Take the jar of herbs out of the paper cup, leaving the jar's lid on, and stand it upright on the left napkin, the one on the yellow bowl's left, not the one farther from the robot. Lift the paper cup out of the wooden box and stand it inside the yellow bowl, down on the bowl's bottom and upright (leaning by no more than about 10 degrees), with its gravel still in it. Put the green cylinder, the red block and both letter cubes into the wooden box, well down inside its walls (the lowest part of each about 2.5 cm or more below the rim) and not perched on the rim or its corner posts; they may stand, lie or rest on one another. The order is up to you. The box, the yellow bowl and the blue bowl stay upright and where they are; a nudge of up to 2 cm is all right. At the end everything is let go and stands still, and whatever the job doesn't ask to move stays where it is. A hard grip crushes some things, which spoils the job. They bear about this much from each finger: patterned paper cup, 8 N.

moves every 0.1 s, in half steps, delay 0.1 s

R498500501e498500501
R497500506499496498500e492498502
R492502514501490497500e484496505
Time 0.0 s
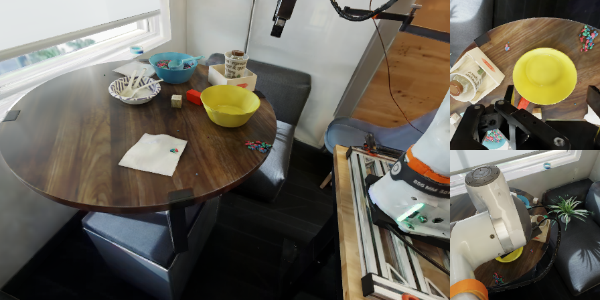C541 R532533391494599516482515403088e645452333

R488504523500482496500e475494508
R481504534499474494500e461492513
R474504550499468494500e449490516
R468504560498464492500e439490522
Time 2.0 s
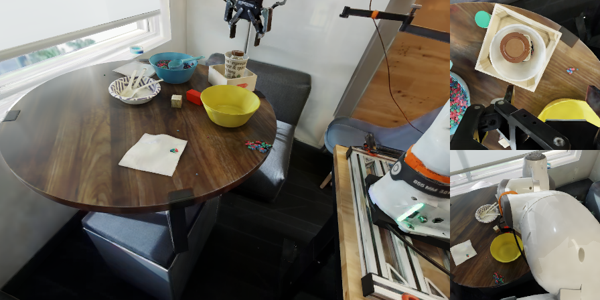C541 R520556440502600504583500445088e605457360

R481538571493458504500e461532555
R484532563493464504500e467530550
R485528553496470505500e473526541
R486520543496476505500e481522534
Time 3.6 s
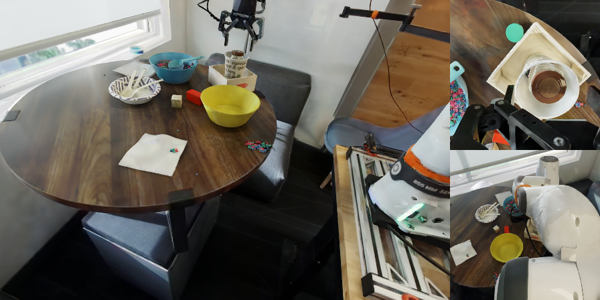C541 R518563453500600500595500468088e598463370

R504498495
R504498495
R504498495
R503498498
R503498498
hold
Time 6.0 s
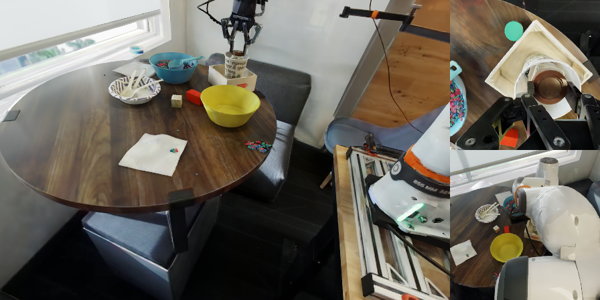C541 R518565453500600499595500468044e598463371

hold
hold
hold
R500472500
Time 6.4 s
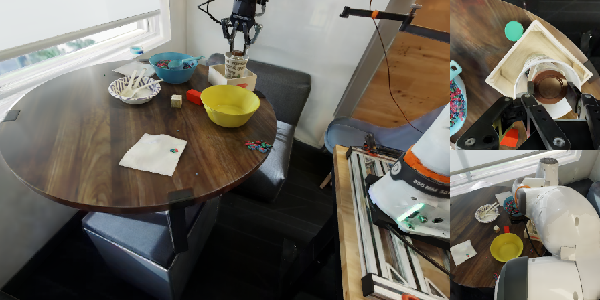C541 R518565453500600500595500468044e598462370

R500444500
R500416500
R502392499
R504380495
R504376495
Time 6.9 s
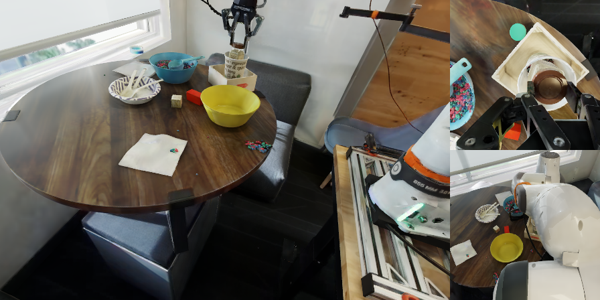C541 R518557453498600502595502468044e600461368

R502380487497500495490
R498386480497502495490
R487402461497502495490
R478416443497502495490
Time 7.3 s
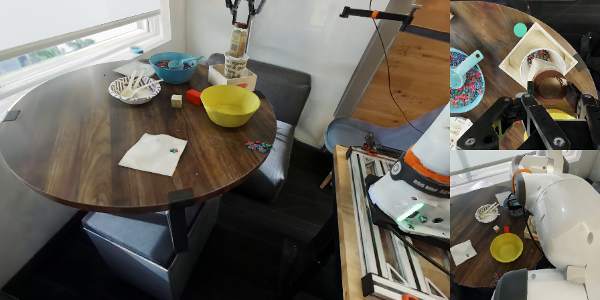C541 R517540451497600502595503468044e602459365

R471442427498500492490
R469462416498500492490
R470484413499502491490
R476498415502502492490
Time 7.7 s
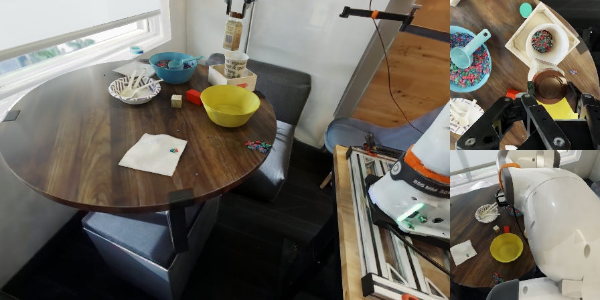C541 R511535442497600501595503469044e603458362

R481508416502502492490
R482510418505502493490
R481510421506502494490
R480510422506502494490
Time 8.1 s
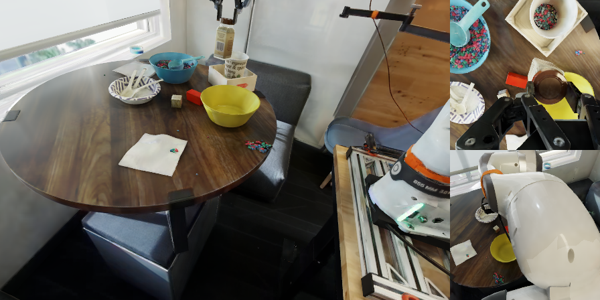C541 R504537428499600500595501468044e602457359

R480508422506502494490
R478508423509502495490
R477508425509500495490
R477508425509500495490
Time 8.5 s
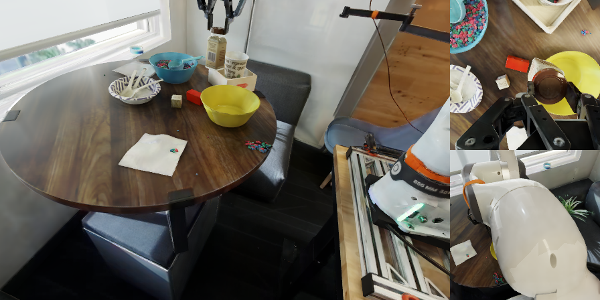C541 R498541415500600501595501468044e602456356

R475508426507502496490
R475508426507502496490
R475508429507502496490
R473508430510502497490
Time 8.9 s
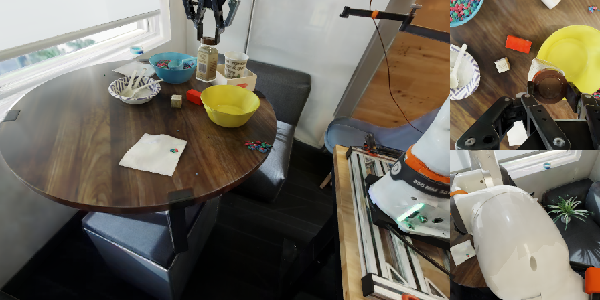C541 R492545400501600502595500468044e601456353

R470510429510502497490
R469510430508500498490
R466512430507500496490
R463514433507502496490
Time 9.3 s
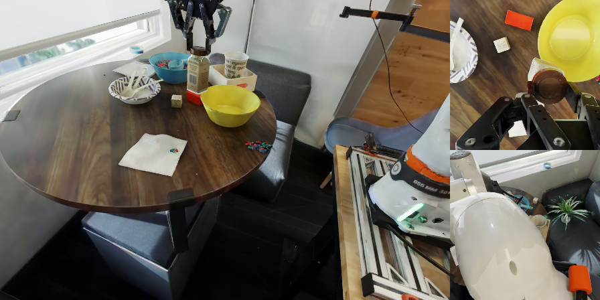C541 R487548387501600504595501469044e599456351

R460516435507502496490
R457518435507502496490
R455516436507502496490
R451514436507502496490
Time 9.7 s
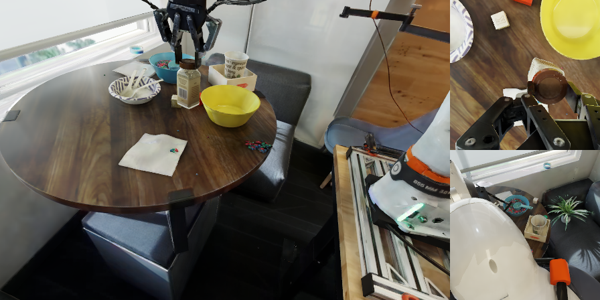C541 R483552374502600505595500468044e596458349

R448512435508502498490
R445510437508502498490
R444510436508502498490
R442510437507502496490
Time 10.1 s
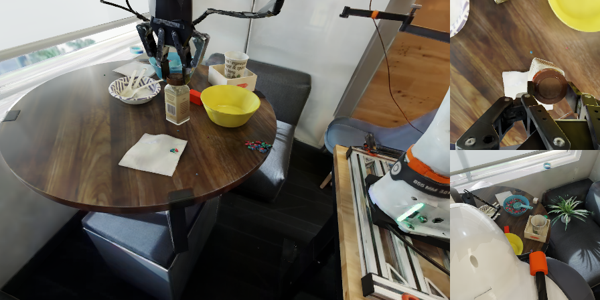C541 R477556361502600507595500468044e592459348

R454504462505502497490
R457506467505502497490
R463504476507502496490
R463504476507502496490
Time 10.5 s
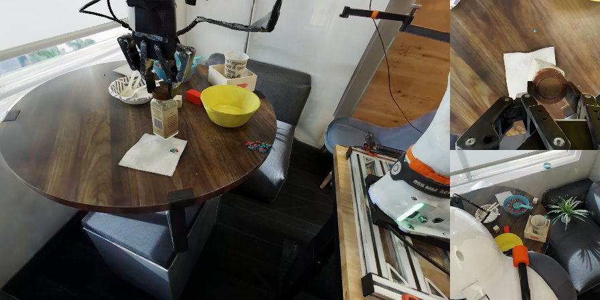C541 R472559352502600507595501468044e587462347

R468500481507502496490
R471502487507502496490
R476502495507502496490
R478502499505502497490
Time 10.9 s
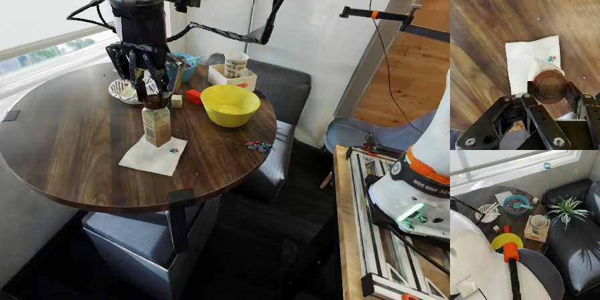C541 R470561347502600508595501469044e584464346

R481502499505502497490
R481502499505502497490
R478502499505502497490
R478502499505502497490
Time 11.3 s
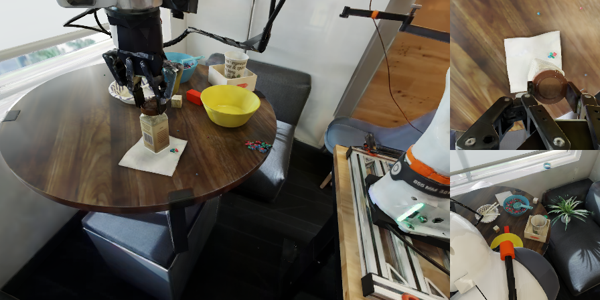C541 R469563345503600508595500468044e583465346

R478500501506502499490
R480496505506502499490
R482492508506500499490
R484488512506500499490
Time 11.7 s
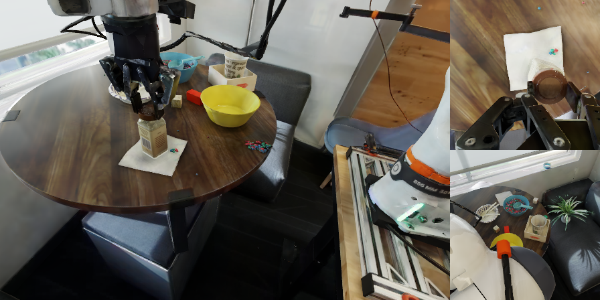C541 R468565344503600508595500468044e582465346

R485488514506502499490
R485488514
R485488514
R488490512
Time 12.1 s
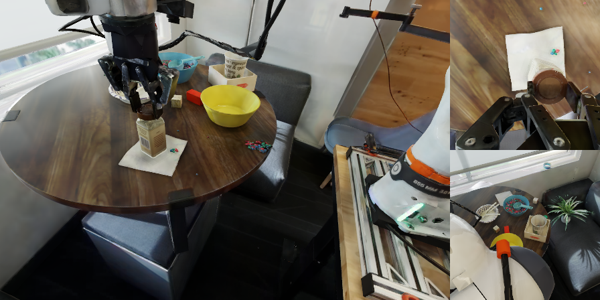C541 R467564345502600510595501468044e581466346

R495494507
R499496503
hold
hold
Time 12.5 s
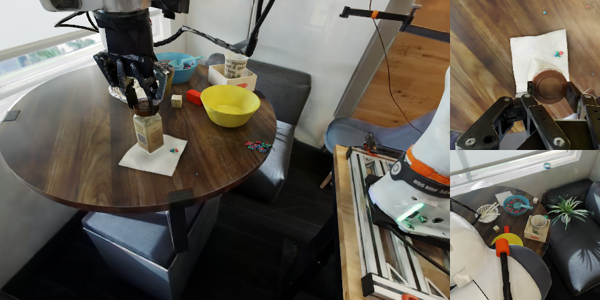C541 R466563346503599511595500467044e580467346

hold
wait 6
R502514503
R500530507
R500536507
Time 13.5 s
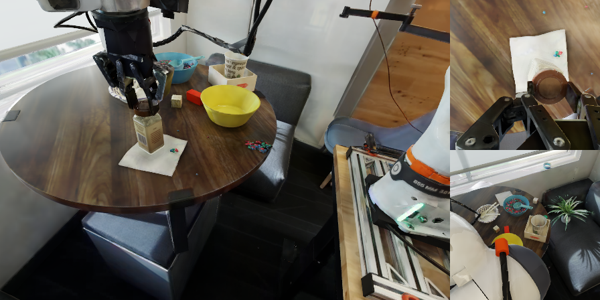C541 R466563345504599511595500467044e579467346

R498538508
R496530509
R493522509
R493514509
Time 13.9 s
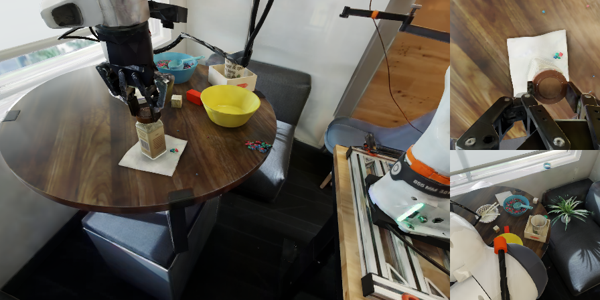C541 R466568346506599511595498468044e578468347

R495510507
R495508507
R495508507
R495508507499500505540
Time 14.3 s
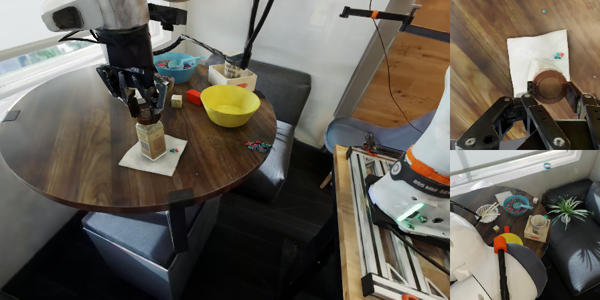C541 R466568346506599511595498468044e577469347

R495508507499500505540
R500508507499500503540
R503506505498498501537
R504504502500498500528
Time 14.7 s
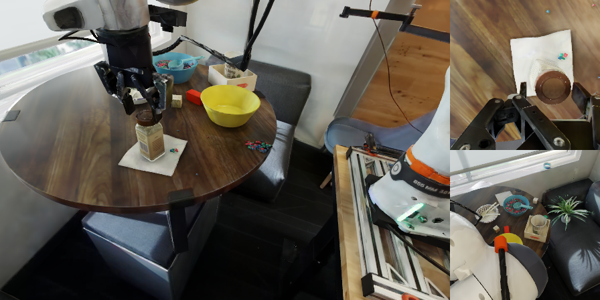C541 R465569347504599511594500467068e577469347

R504502500500498500519
R503500498500498500510
R503498498
R504496500
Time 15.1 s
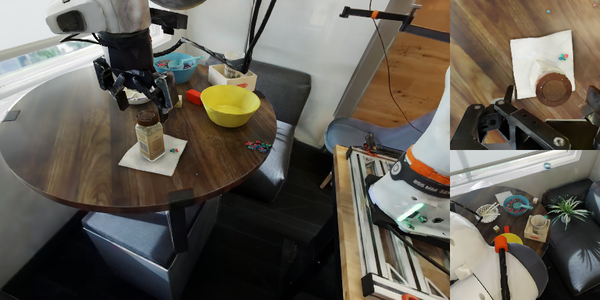C541 R465570347504599511594500467088e578469347

R503496501
R502496499
hold
hold
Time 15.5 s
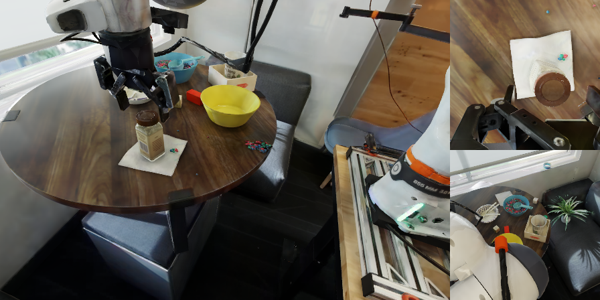C541 R465569347503599511595500467088e578468347

hold
hold
R506476510502500499500
R511452519505500497500
R525444543511500496500
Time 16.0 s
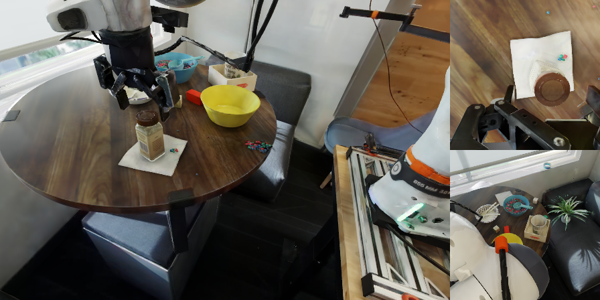C541 R466568348503599511595501468088e579467347

R536444562517500493500
R545462578523500491500
R552482585524498490500
R556498588525498488500
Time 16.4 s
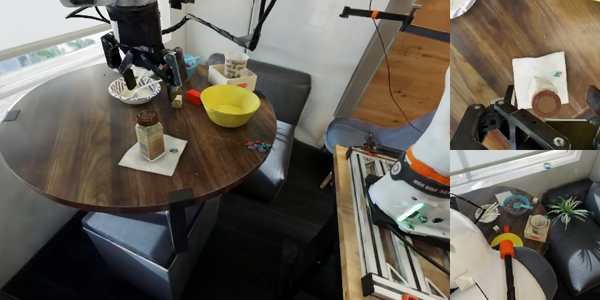C541 R470561357505598520595502469088e583465347

R558506587525500488500
R556508588525500488500
R556506588524500490500
R556504588524500490500
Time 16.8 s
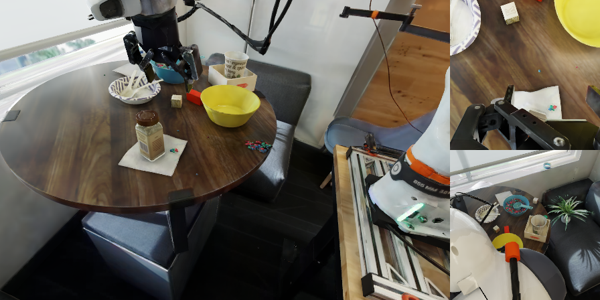C541 R477562371509594532595501470088e585463347

R555504586525500492500
R552504585525502492500
R551504584526502494500
R549504583525502495500
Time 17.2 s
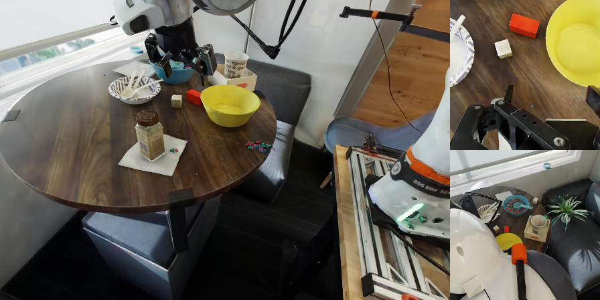C541 R484563383513590542596499472088e588462348

R547504584526502497500
R544504583527504498500
R542506584527504498500
R541506582527502498500
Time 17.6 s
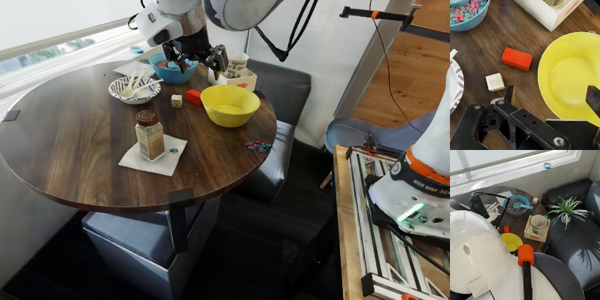C541 R493564397518582555596498473088e590461348

R541506582525502499500
R541506582525502499500
R540506583526502501500
R540504583526502501500
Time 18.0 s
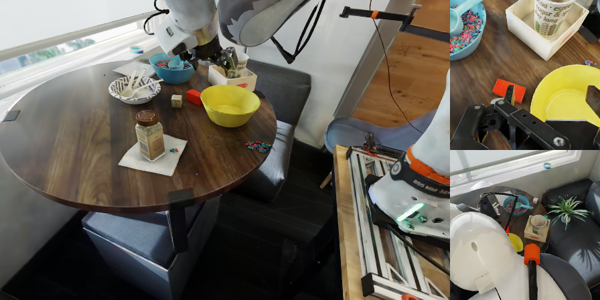C541 R499566409520575563596497473088e590460350

R539504582526502501500
R539504582526502501500
R537504583526500501500
R522504557520500502500
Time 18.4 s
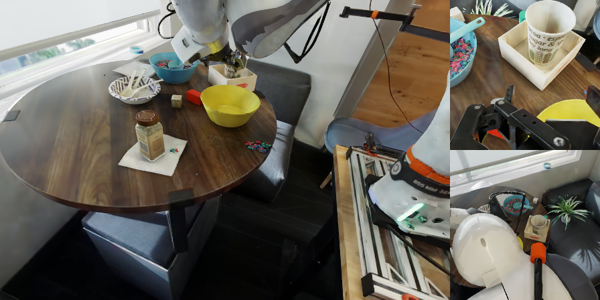C541 R506567421522566572596497473088e591460351

R519504552518502503500
R514502547518502503500
R511502551518502503500
R507504540514502504500
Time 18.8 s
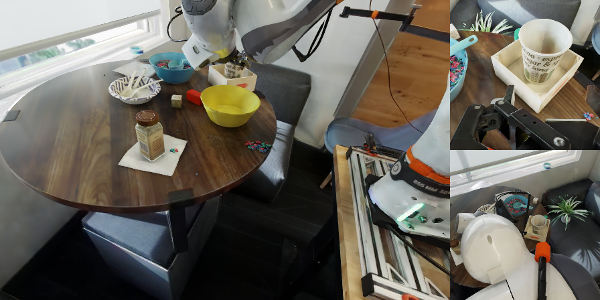C541 R512567430523558578597497474088e591460352

R503506537512502505500
R499506533512502505500
R498506532512502505500
R496508528510502506500
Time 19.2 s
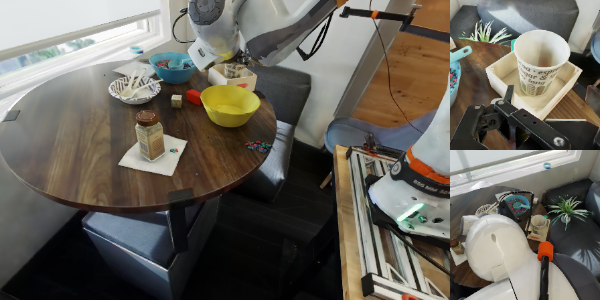C541 R514567434523554581597497474088e591461353

R495508526509502504500
R495506526509502504500
R493506527510502506500
R495506526510502506500
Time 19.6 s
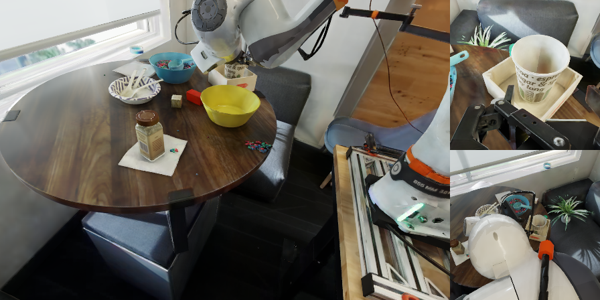C541 R516567437524552582597496474088e591461353

R492506521509502507500
R489504516506502506500
R485504511504502507500
R484504509504502507500
